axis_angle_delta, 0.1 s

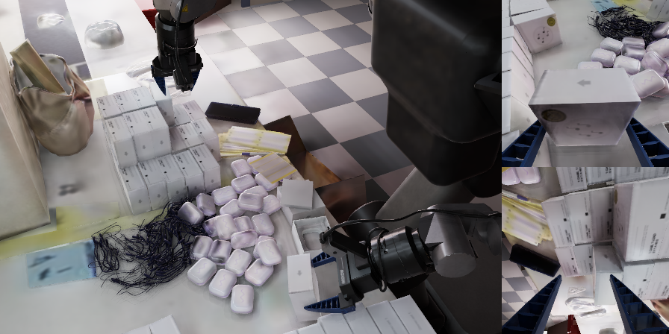R 440 -431 215, 1 -23 -97, 100 1 1, 65. L 307 162 81, 78 -28 -56, -34 -94 0, 87. Camera 583 626 871, -23 -71 -67, -95 31 0

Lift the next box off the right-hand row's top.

right position: 0.0 -0.2 -1.3; rotation: 0.44 0.89 -0.10 0.2; gripper: 6.6
left position: 0.5 -0.4 -0.6; rotation: 0.19 0.60 0.78 1.1; gripper: 8.3
